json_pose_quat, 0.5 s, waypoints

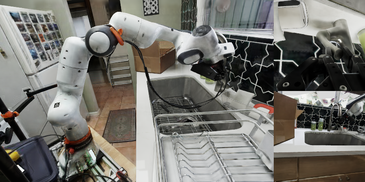R 697 -432 396, 63 -12 -77, 33 94 13, 27. Camera -119 -630 707, 60 67 -44, 70 -70 -12
{"arm": {"position": [0.697, -0.432, 0.396], "rotation": [0.341, 0.179, 0.923, 0.003], "gripper": 0.027}}

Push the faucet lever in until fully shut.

{"arm": {"position": [0.695, -0.430, 0.399]}}
